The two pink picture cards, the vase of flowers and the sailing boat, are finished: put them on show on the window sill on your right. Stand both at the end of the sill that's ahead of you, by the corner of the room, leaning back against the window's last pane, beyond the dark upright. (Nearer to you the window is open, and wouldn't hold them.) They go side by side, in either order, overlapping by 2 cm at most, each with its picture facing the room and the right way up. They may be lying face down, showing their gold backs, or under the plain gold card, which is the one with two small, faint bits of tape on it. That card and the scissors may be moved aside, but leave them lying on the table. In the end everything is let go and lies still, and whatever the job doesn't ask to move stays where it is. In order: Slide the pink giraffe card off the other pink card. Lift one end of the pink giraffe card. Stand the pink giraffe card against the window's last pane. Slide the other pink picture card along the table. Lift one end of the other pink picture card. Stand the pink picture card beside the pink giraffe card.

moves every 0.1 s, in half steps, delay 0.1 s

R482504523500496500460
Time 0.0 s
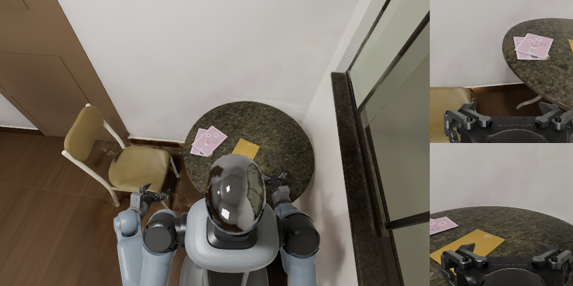C557 R566786401491529595600499509103e575762240 L428788375523560577596497473104e439751230

R462508546497492499460
R453510557499490498460e553536567
R454508559500490500460e560530571
R453514555497488499460
R453510557499488498460
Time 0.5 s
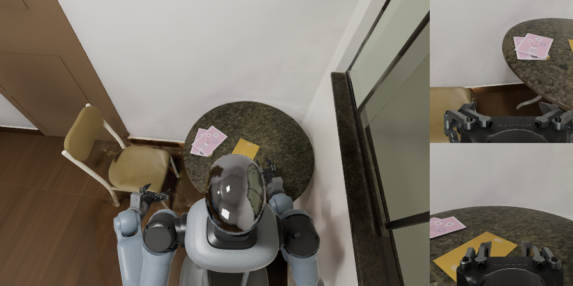C557 R556789413485531594599499516042e582768252 L428788375523560577596497473104e439751230

R453512557499488498465
R455514556497490499478e528522575
R454512554497490499493e531518576
R455512556499488498500
R455514556497488499500
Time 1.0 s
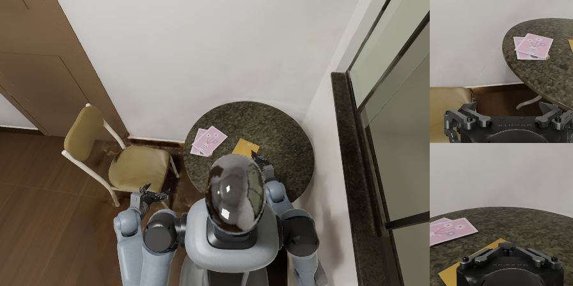C557 R544791427476532592597498526000e587775271 L428788375523560577596497473104e439751230

R456516554497488499500
R453512555498486501500
R453516557497486499500e515504579
R455514556497488499500e515500581
R457516556497486497500
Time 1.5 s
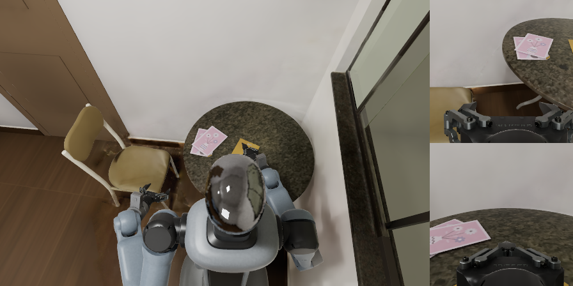C557 R533794442466534588593498537000e588778290 L428788375523560577596497473104e439751230

R455516556497484499500
R459516557497486499500
R454518554497484499500
R453516555497482499500e506484584
R457516556495484497500e506478584
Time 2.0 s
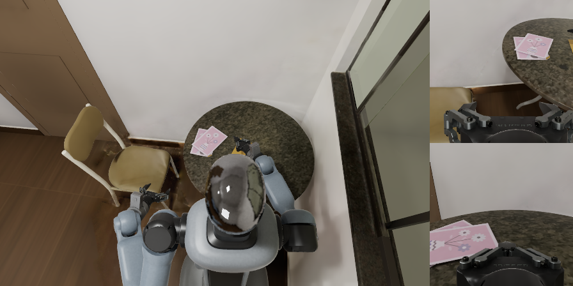C557 R521798456454536581586498550000e588777310 L428788375523560577596497473104e439751230

R461520556496480495500
R461520555497478497500
R465520549495482497500
R476514531497488499500
R481514525497486499500
